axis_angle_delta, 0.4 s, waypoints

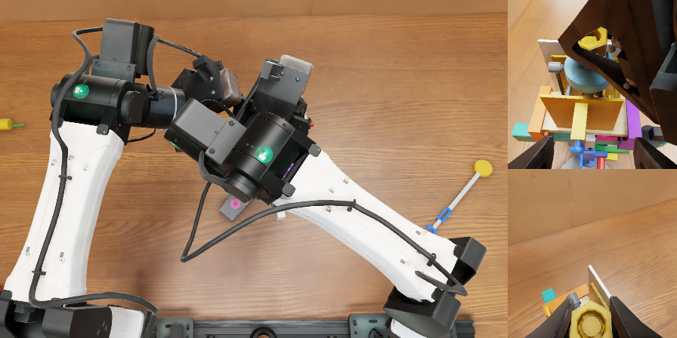R 333 -21 353, 80 -34 -48, -39 -92 1, 26. L 314 57 328, 14 -83 -55, -99 -16 0, 54. Camera 21 36 913, 34 -1 -94, -2 -100 0

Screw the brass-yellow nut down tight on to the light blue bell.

right position: 0.0 0.5 -0.1; rotation: 0.87 0.39 0.29 1.2; gripper: 0.0
left position: 0.1 -0.1 0.0; rotation: 0.55 -0.79 0.28 0.1; gripper: 5.3
